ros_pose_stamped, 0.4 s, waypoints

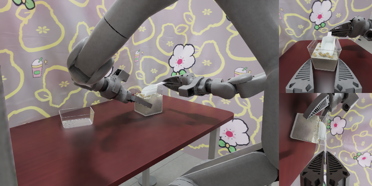R 430 -295 139, 100 -2 -9, 9 18 98, 6. L 472 -172 53, -8 -86 -50, -100 9 0, 106. Camera -353 692 438, 67 -69 -27, -72 -70 0
right_pose: {position: {x: 0.4302, y: -0.2954, z: 0.1385}, orientation: {x: 0.478, y: 0.563, z: 0.427, w: 0.522}}
right_gripper: {position: 0.0056}
left_pose: {position: {x: 0.4723, y: -0.1715, z: 0.0534}, orientation: {x: 0.585, y: -0.639, z: 0.338, w: 0.368}}
left_gripper: {position: 0.1064}

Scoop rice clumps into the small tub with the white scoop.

right_pose: {position: {x: 0.4324, y: -0.2873, z: 0.1367}, orientation: {x: 0.481, y: 0.562, z: 0.425, w: 0.522}}
right_gripper: {position: 0.0000}
left_pose: {position: {x: 0.4724, y: -0.1716, z: 0.0535}, orientation: {x: 0.584, y: -0.639, z: 0.338, w: 0.368}}
left_gripper: {position: 0.0653}
